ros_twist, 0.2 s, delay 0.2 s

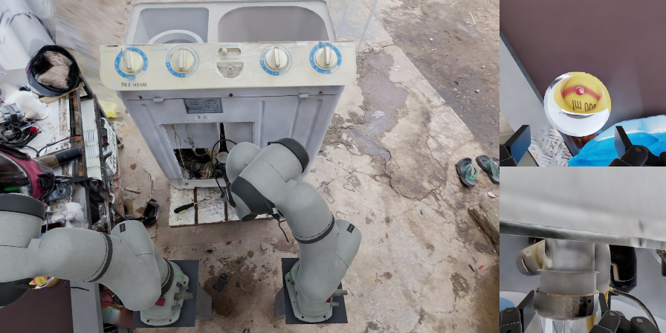R 519 61 212, 91 33 -25, -34 94 0, 64. L 32 790 235, 6 -3 -100, 19 98 -2, 88. Camera -175 -41 1361, 49 -1 -87, -2 -100 0

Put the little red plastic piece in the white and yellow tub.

right_twist: {linear: {x: -0.002, y: -0.001, z: -0.042}, angular: {x: 0.00, y: 0.00, z: 0.00}}
right_gripper: {position: 0.025}
left_twist: {linear: {x: 0.000, y: 0.000, z: 0.000}, angular: {x: 0.00, y: 0.00, z: 0.00}}
left_gripper: {position: 0.088}
